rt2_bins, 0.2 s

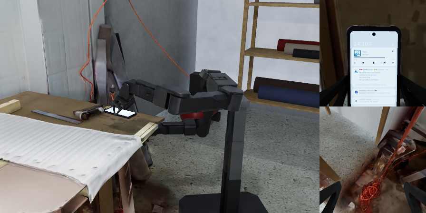R 610 -265 -240, 84 -8 -54, -1 -99 13, 99. L 698 135 132, 34 -23 -91, -58 -81 -1, 82. Base. Camera 659 1872 790, -9 -93 -34, -99 10 0

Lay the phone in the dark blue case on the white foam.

0 128 128 128 128 128 128 2 136 148 129 128 127 133 151 128 128 128
